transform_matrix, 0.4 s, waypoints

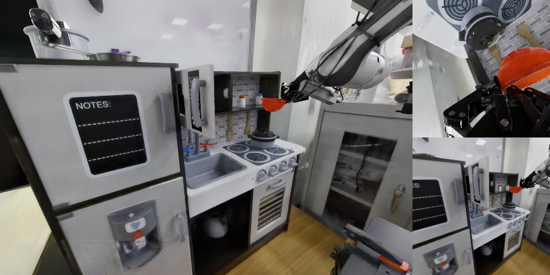R 556 -340 232, 76 -13 -64, 47 79 40, 10. Camera 144 334 312, 80 -51 -31, -54 -84 -4
matrix: -0.452 0.469 0.758 0.556 0.605 0.786 -0.126 -0.340 -0.655 0.402 -0.640 0.232; gripper: 0.010

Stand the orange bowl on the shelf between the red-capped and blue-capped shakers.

matrix: -0.416 0.539 0.732 0.562 0.637 0.747 -0.188 -0.373 -0.649 0.388 -0.655 0.282; gripper: 0.000
